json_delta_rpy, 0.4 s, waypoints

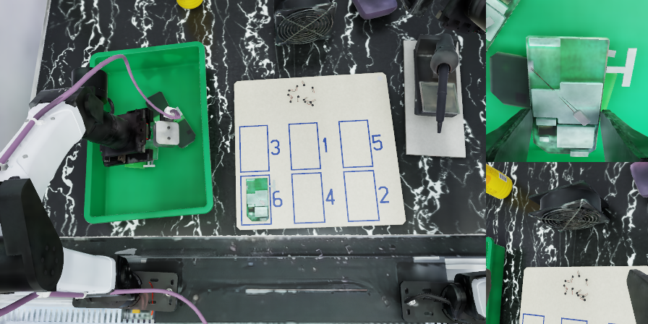R 418 -190 331, 87 33 -38, 11 -86 -49, 88. L 278 313 48, 11 -30 -95, -99 -7 -9, 43. Camera 3 11 850, 29 9 -95, 4 -100 -8

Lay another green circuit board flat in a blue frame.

{"right": {"position": {"x": 0.0, "y": 0.0, "z": 0.1}, "rotation": {"roll": 0.0, "pitch": -0.1, "yaw": 0.0}}, "left": {"position": {"x": 8.9, "y": -28.1, "z": 67.8}, "rotation": {"roll": -1.9, "pitch": -1.1, "yaw": 19.7}, "grip": 0.34}}
